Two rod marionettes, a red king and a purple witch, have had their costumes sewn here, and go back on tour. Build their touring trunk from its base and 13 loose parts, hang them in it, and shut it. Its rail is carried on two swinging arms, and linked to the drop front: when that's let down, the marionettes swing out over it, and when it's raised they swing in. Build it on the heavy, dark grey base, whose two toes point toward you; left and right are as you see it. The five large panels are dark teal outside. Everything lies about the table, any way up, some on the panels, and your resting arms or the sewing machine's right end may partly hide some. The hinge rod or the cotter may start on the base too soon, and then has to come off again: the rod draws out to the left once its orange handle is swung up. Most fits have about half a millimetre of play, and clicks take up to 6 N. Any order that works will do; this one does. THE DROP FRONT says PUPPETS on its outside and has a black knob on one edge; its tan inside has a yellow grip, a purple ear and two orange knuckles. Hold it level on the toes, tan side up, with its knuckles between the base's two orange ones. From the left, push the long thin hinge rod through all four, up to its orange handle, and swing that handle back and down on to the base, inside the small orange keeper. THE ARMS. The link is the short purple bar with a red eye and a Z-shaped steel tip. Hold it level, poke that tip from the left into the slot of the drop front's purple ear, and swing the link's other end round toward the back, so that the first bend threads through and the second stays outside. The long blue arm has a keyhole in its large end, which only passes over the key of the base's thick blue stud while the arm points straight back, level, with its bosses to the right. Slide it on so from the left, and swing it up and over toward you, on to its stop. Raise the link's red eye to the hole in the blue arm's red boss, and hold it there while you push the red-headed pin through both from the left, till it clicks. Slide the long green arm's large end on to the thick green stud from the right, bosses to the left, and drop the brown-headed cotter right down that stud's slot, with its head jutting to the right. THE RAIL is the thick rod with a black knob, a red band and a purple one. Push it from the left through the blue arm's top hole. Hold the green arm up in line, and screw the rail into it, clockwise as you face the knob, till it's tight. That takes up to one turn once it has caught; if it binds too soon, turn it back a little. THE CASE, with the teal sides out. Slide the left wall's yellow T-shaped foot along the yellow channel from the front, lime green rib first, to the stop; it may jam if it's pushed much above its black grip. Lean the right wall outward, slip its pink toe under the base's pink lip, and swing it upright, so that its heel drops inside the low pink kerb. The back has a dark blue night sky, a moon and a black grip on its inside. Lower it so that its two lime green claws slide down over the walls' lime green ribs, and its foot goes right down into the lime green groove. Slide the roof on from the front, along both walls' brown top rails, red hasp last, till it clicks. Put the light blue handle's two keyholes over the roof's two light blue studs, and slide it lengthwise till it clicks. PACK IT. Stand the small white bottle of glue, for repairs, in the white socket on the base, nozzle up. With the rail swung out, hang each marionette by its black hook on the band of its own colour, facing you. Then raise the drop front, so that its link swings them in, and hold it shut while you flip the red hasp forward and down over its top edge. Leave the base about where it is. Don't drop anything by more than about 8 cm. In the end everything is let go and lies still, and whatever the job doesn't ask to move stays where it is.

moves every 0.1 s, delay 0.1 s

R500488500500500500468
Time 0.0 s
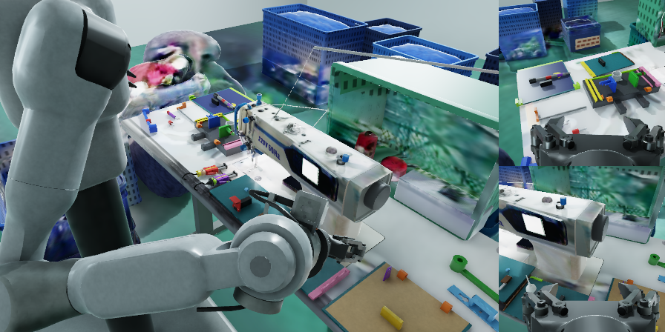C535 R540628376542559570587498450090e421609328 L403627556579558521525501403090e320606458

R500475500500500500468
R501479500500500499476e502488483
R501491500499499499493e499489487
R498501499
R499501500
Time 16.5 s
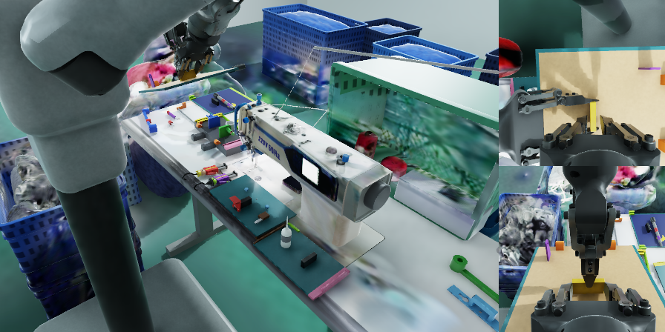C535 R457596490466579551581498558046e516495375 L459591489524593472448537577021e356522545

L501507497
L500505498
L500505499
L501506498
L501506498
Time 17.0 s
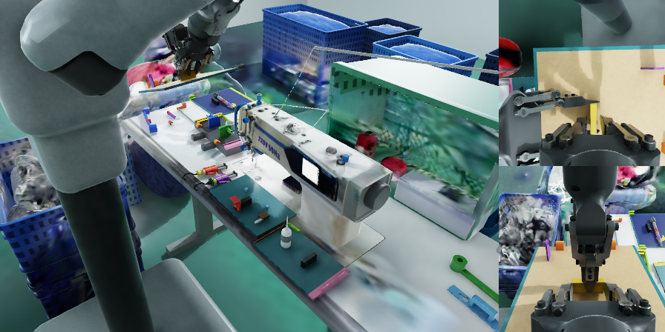C535 R457596490466579551581498558046e516495375 L460594488524593472448537577021e357522545

L500504499
L499502500
L500501500
L500501499
L500501500500500501479
L500501500500500501479
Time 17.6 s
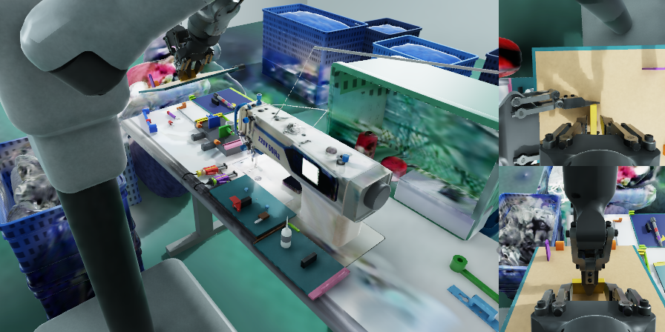C535 R457596490466579551581498558046e516495375 L460595488524593471448537577017e358522545

L500501500500500500488
L499500500500500500492
L499500500500500500492
L500500500500500500492
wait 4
R499500500500500500514
R499500500500500500513
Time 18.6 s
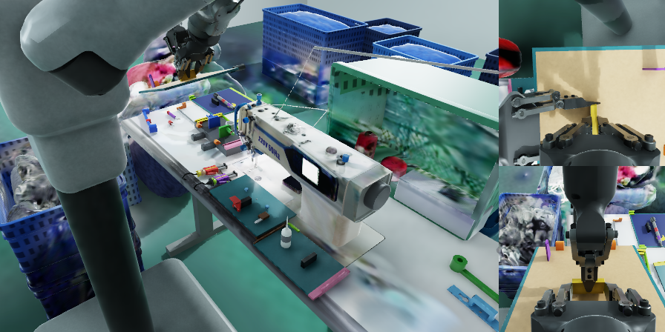C535 R457596490466579551581498558046e516495375 L460595488524593471448537577009e359522546

R500500500500500500512
hold
hold
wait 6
R505488491
R510475483
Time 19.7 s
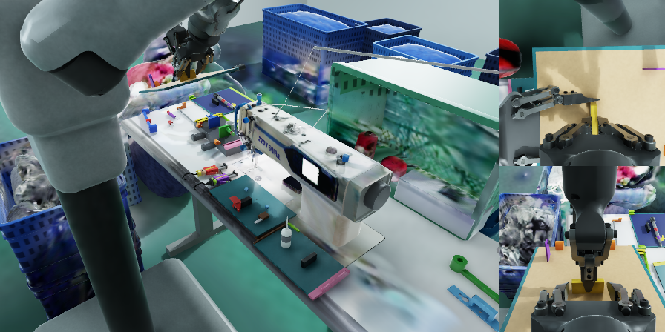C535 R457596490465579551581498558058e516495374 L460595488524593471448537577009e359522546

R510479489
R506491497e493492490
R502500498e495493500
R500501498
R499501499
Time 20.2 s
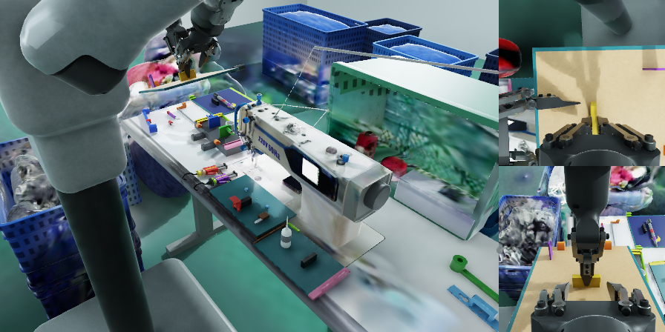C535 R460590487466578552581497558058e514492367 L460595488524593471448537577009e358523545

R499501499
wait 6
R503494496 L495512507502502497492
R505489492 L490525514504504493492
R507487493 L486526512502503495492
R510497489504502501500e493498477 L486526511503504496492
R513507485508504503500e497510465 L489527516505505494492
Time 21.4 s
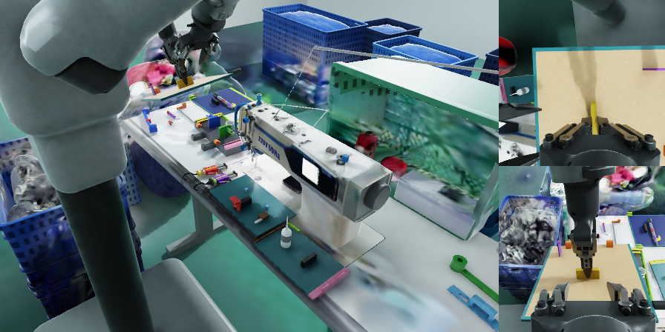C535 R461587484465578552581498558058e513492362 L457603493530592475454537581009e349529544

R512511483506504503500 L489524511503504496492
R512514485505504504500 L490524511504504497492
R514519487506503503500 L491527516507506497492
R511518489504503503500 L491522511505504498492
R509519489504503503500 L492522510505505499492
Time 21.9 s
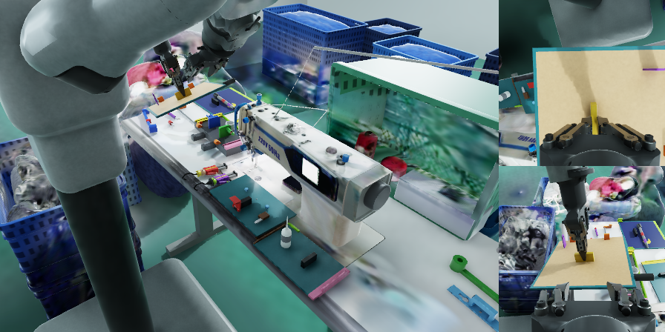C535 R467593477465571561584495554058e513500349 L453616501535592482464531588009e340536541

R511523488505502502500 L493527514508508498492
R507519490503502503500 L493521510505505500492
R506519491503502503500 L492522509505506501492
R508523490504502502500 L494527513509509500492
R508530486504503502500 L491534512510511502492e508495504
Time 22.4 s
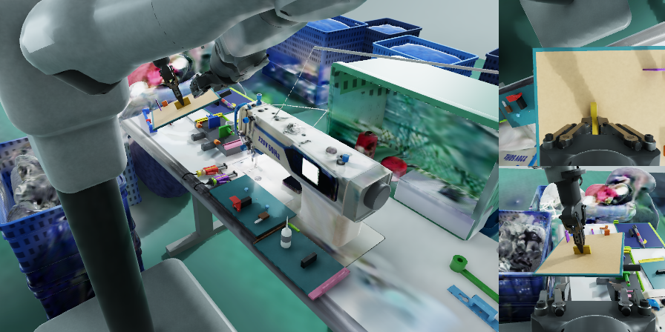C535 R471602473464565567585493552058e515509341 L451626507536593490477520595009e338538540

R507529487504503502500 L491533508510513502492e513492506
R504527487504502503500 L492530507510514502492
R504527488504503503500 L491529506509515503492
R506527488503504502500 L491527503507516504492
R504526488502503502500 L489527502507516505492
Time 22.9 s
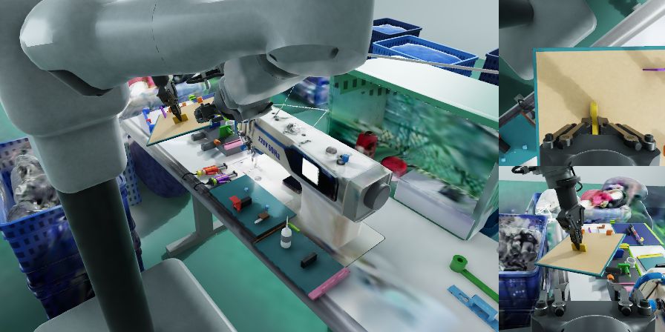C535 R473615467465558573587491549058e515520335 L447642511532595498501502600009e344537543

R503524490503503502500 L490525502506516504492e523486508
R503523490503504502500e499520491 L489524501505517504492e526481507
R502523490502504502500e498519491 L490520506505518504492
R502521491502505502500 L490519506505517504492
R503519492502505501500 L491518507504516503492
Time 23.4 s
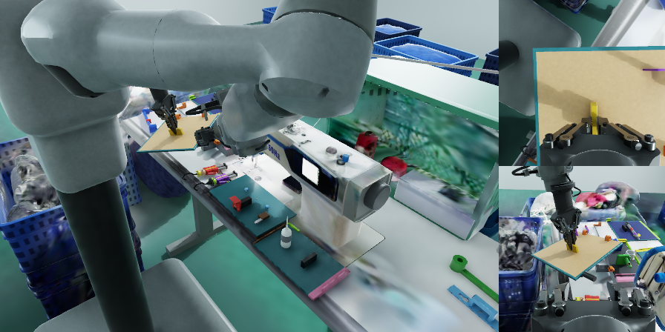C535 R473625463467553578589491544058e515528332 L441654511524597498532493594009e354531546

R501519491502504502500 L491517505503517503492e532476504
R501518492501504502500 L491514507503516504492e538472503
R502518492500505501500 L490512510504516505492
R501515493501505501500 L491511510502514505492
R500514494501505502500 L493510508502513504492
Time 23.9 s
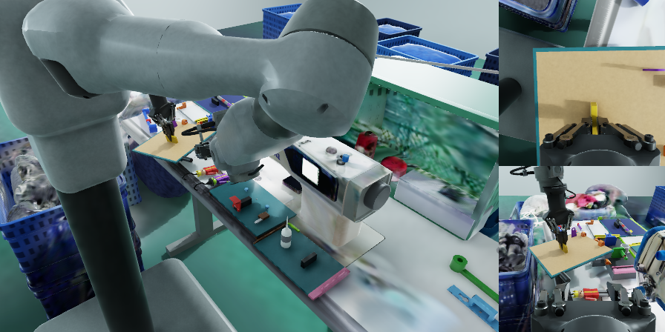C535 R474632460472549582592491537058e516532332 L436662513517598496559493581009e368523547

R501511495500503501500 L498505508502508502492e524487498
R500509496500503501500 L497504505501507503492e526486498
R502507497501503500500 L497504507502508504492
R501507497500503500500 L497504506502507503492
R501506497500503500500 L498503505501507503492
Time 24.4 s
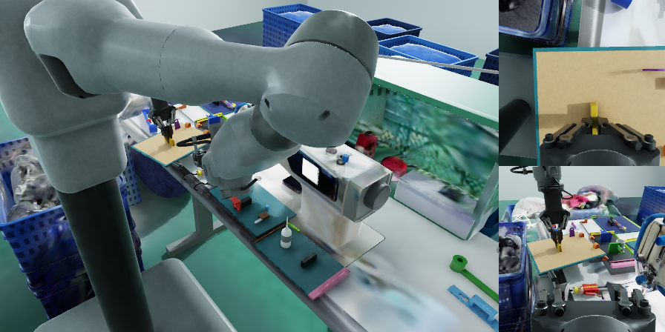C535 R473636458475548584594492532058e516535332 L433664515511599496570495571009e378519547

R500505498500504501500 L497504504501507505492
R499505498500504501500 L498503505501506504492e523493496
R499504498500505501500 L498503504502508506492
R499504499500506501500 L496503505502510509492
R498502499500503501500 L501501504502506505492
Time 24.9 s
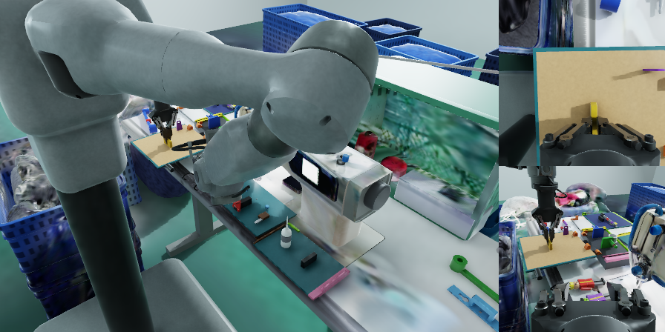C535 R475639457483548586597493523058e517537333 L431666516501600497580501560009e389515545

R497501499 L502501503
hold
hold
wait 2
L505501502498499502492
L509502503497497505492
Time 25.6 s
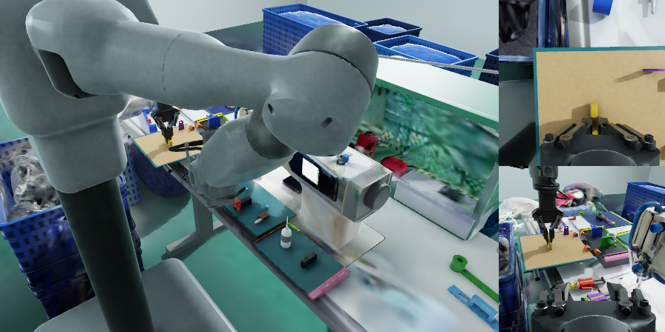C535 R474639457483548586597494522058e517538333 L431666517497600498582504557009e394515544

L513501506498498503492
L511501506
L506501503
L504500499
L504500497
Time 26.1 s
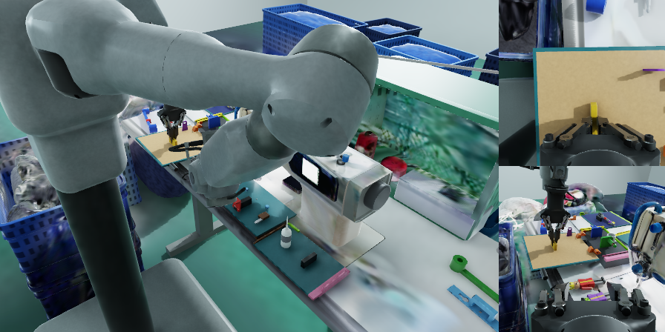C535 R474639457483548586597494522058e517538333 L435667519494600495580508559009e397516543

L503500497
L503500502500502500492
L503500507500504500492
L504501509501504499492
L504502509501503499492
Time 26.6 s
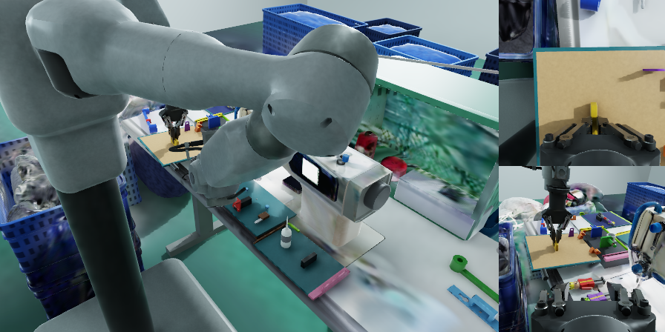C535 R474639457483548586597494522058e517538333 L436667519494600495582508557009e398516543

L504501507501503499492
L502501505
L500503502502501498492
L500505502503500496492
L500503501502500497492
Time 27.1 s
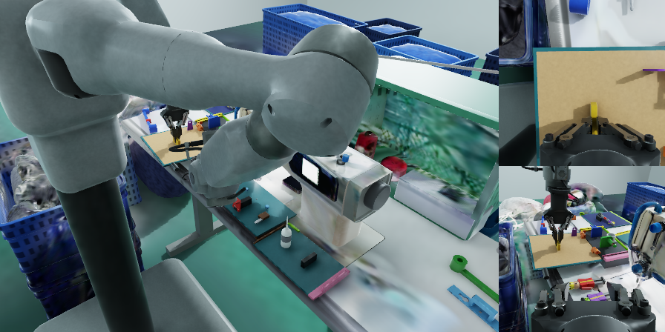C535 R474639457484548586597494522058e517538333 L437668521497600498584504554009e399516543

L500503501502500497492
L501505502503500496492
L501504501502500497492
L500502501
hold
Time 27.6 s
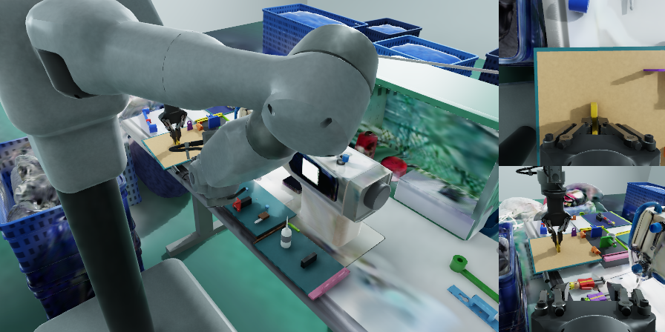C535 R474639457484548586597494522058e517538333 L437670521501600501584498554009e397517544

L501501502
L501501502
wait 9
L501500502501500499514
L501500502501500499512
L500500502500500500509
hold
hold
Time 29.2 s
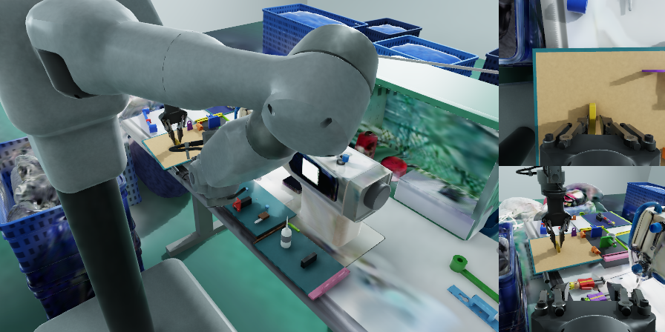C535 R474639457483548586597494522058e517538333 L438670522502600501584498554020e396517544

hold
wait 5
L500490499
L500480499
L501475500
L500475501
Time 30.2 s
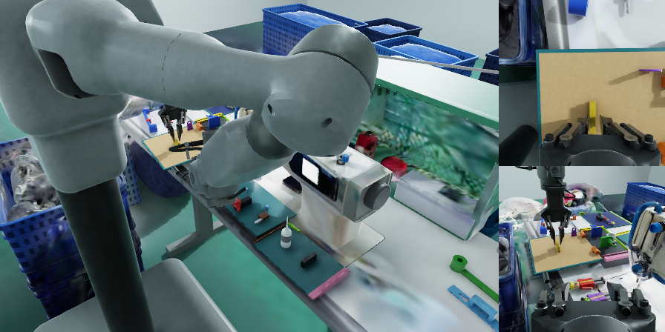C535 R474639457483548586597494522058e517538333 L438667521502600501584498554020e395515544

L498485516503494501500
L496495531505489503500
L496500531505489503500
L499500533504488503500
L498500536504486503500e506497498
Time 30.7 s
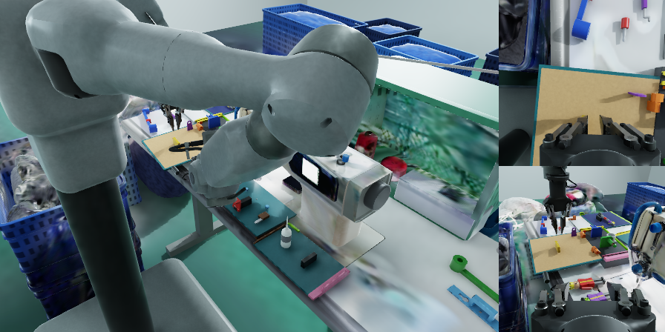C535 R474639457483548586597494522058e517538333 L436660531498600506577498564020e391510543

L499500533504488502500e509495497
L499499533504489502500
L500499537504486502500
L500499530503488502500
L499501528502487501500e508500498
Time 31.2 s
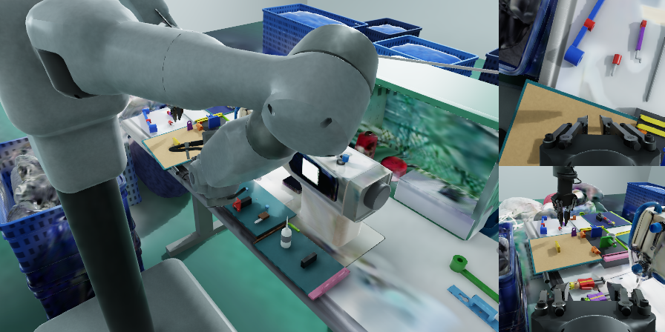C535 R474639457483548586597494522058e517538333 L435660547492599510560497580020e393510542

L499501532503483501500e511500498
L498501540504482501500
L497501539503481501500
L497502537502481500500
L499501537502481499500e509504499
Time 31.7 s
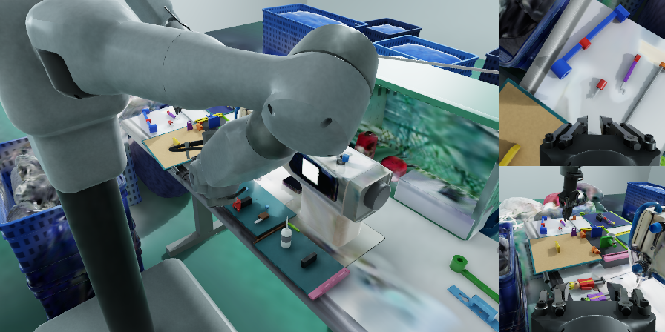C535 R474639457483548586597494522058e517538333 L434661563487599510534495594020e395512543

L498501535502482498500e512502498
L498501537503484498500
L497502534502485498500
L497502532501485498500
L499501529500486498500e511507499
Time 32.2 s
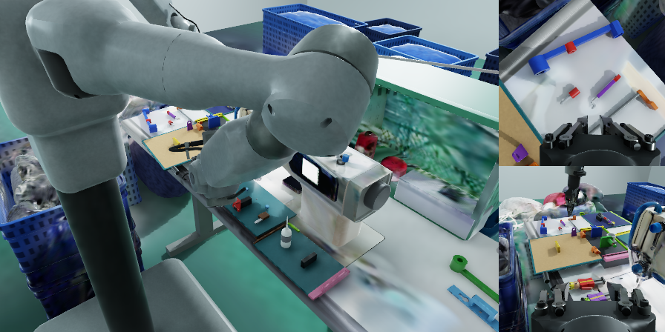C535 R474639457483548586597494522058e517538333 L433661579488599509504492600020e396515543

L499501528500486498500e514506498
L498500529502488499500
L497501527501488498500
L498501523500488498500
L499501522500488498500e509508499
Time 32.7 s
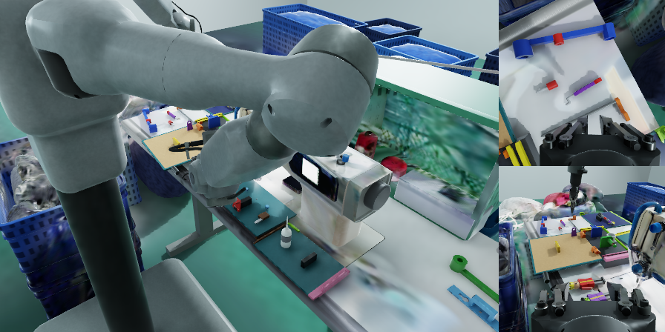C535 R474639457483548586597494522058e517538333 L433662592490599506481492598020e399519544

L501501520500489497500e512507498
L498500521501490498500
L498501518501490498500
L499501514500491498500
L500501508500495499500e510504498
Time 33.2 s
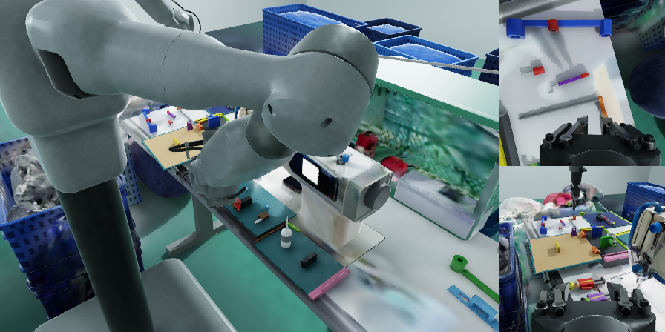C535 R474639457483548586597494522058e517538333 L433662601493600504463494593020e401523544

L500500507500495499500e512503497
L499500508500494499500
L498501508500494499500
L498501506500495499500
L500501505499494499500e509504498
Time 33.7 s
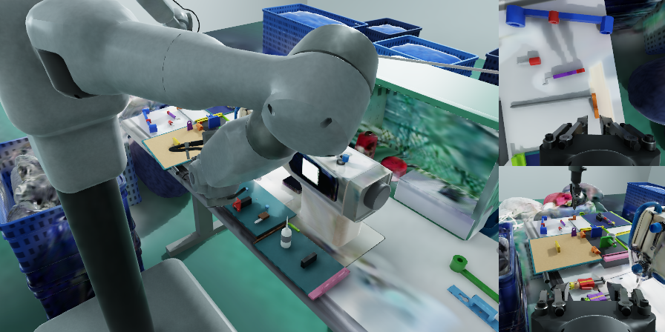C535 R474639457483548586597494522058e517538333 L432662604495600504454495589020e403525544

L501501505499494499500e511504497
L499501507500494499500
L499501505500491498500
L498501503500494499500
Le504501499
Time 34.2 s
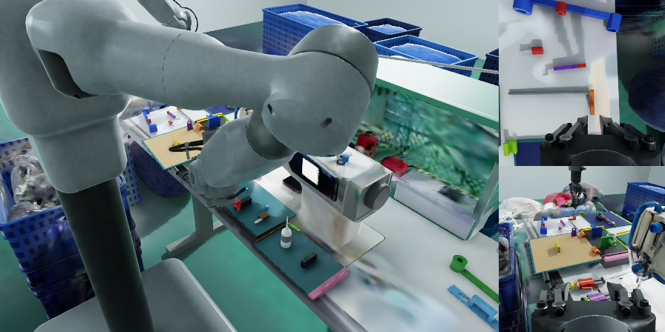C535 R474639457483548586597494522058e517538333 L433662607498600502443497582020e404527544

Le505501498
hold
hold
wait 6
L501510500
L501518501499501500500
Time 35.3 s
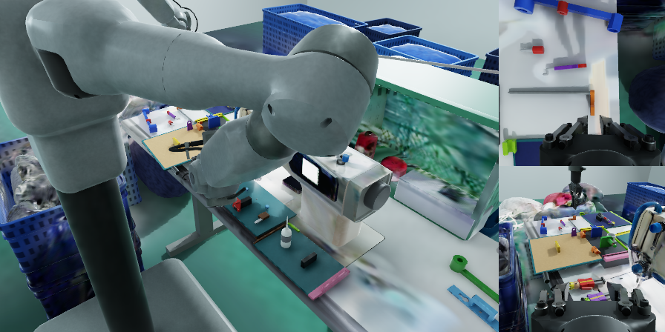C535 R474639457483548586597494522058e517538333 L433662607498600502443497582020e405528544

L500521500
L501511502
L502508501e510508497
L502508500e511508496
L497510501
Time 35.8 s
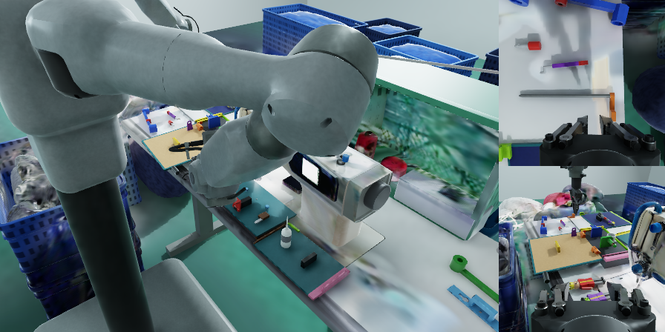C535 R474639457483548586597494522058e517538333 L434669607499600501443499582020e407534543

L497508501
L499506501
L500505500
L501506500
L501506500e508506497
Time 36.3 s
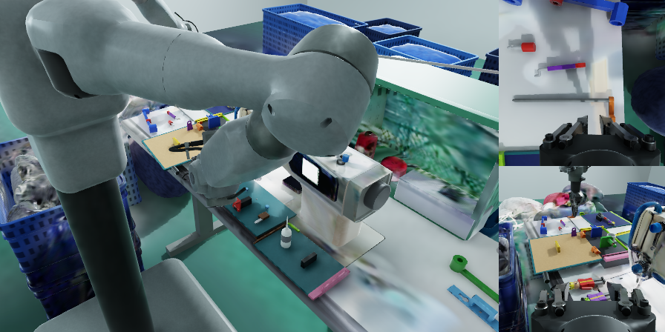C535 R474639457483548586597494522058e517538333 L432673607498600501443498582020e409538543

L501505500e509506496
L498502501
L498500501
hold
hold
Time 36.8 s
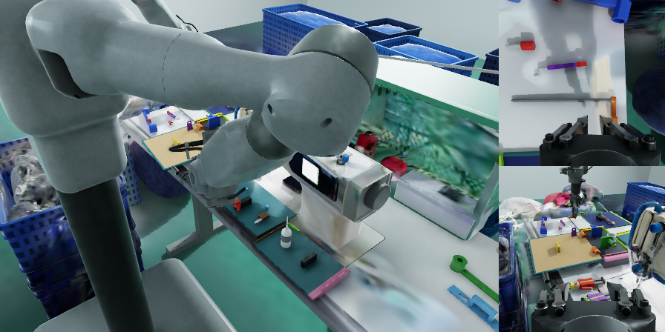C535 R474639457483548586597494522058e517538333 L433675607498600501443498582020e412540542

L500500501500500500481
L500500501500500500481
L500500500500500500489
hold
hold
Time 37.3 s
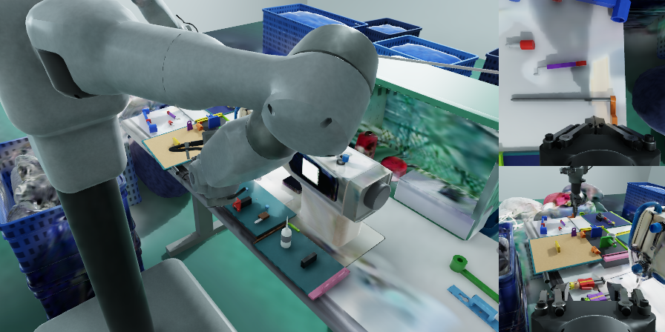C535 R474639457483548586597494522058e517538333 L433674607499600501443498582000e412540542

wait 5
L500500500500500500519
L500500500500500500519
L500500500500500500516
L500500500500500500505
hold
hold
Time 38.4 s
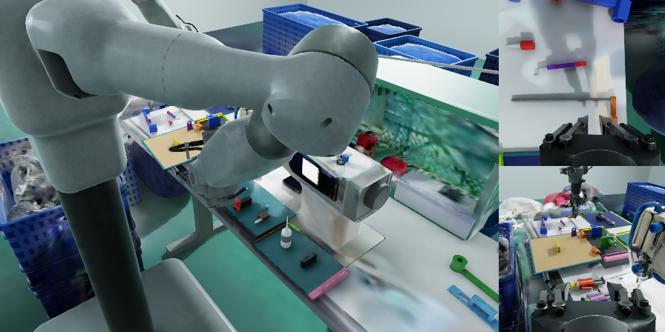C535 R474639457483548586597494522058e517538333 L433675607498600501443498582019e411539542

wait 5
L500494500
L500487500
L499484505
L497486508
L493492513
L491495518
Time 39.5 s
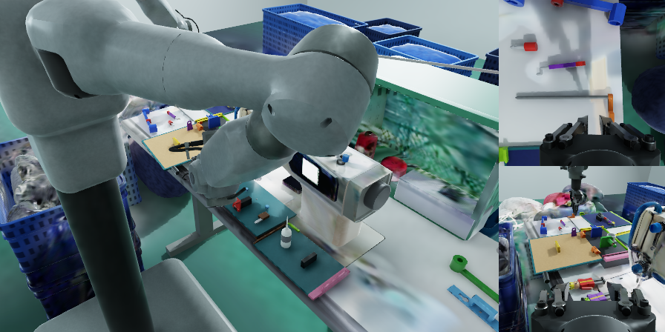C535 R474639457483548586597494522058e517538333 L433670608499600500444499583019e411537542

L492498515
L493504510e503514499
L495507508e504517498
L495507506
L499506503
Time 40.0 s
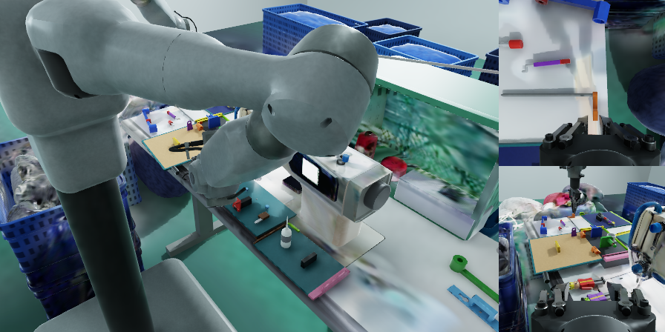C535 R474639457483548586597494522058e517538333 L430670614498600501443499582019e411542542

L500506501
L500507500
L501506500
L501505500
L500505499
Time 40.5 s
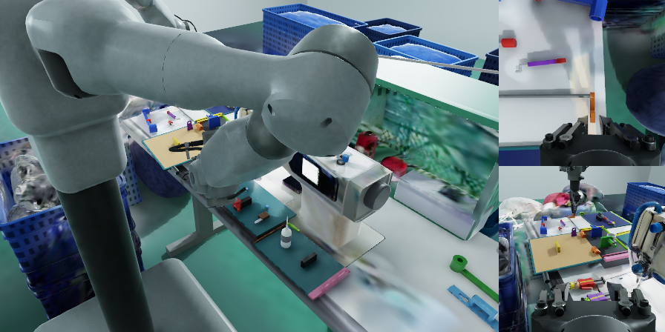C535 R474639457483548586597494522058e517538333 L430673614498600501444498583019e411545542

L500505499
L500504500e503507498
Le503505498
hold
hold
